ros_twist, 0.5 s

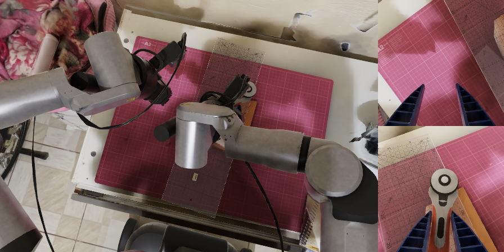R 455 -15 43, 54 -30 -79, -45 -89 3, 29. L 447 181 95, 28 -18 -94, -54 -84 0, 49. Camera 194 53 891, 20 4 -98, 23 -97 1

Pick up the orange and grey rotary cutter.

right_twist: {linear: {x: 0.001, y: 0.000, z: -0.012}, angular: {x: 0.00, y: 0.00, z: 0.00}}
right_gripper: {position: 0.000}
left_twist: {linear: {x: -0.001, y: 0.000, z: 0.000}, angular: {x: 0.00, y: 0.00, z: 0.00}}
left_gripper: {position: 0.050}
